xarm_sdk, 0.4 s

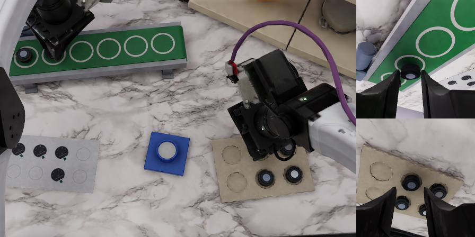R 284 -138 47, 27 16 -95, 51 -86 0, 43. L 457 259 72, 3 -2 -100, -70 -71 -1, 29. Camera 23 18 853, 35 0 -94, 3 -100 1
right.set_servo_cartesian([283.9, -138.5, 47.2, -180.0, -18.1, 30.9])
right.set_gripper_position(429)
left.set_servo_cartesian([456.6, 259.0, 72.4, -179.5, -2.2, -44.4])
left.set_gripper_position(285)

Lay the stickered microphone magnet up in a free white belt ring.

right.set_servo_cartesian([286.7, -137.9, 28.5, -179.8, -18.9, 30.8])
right.set_gripper_position(436)
left.set_servo_cartesian([454.9, 263.3, 75.4, -178.8, -3.4, -44.5])
left.set_gripper_position(0)
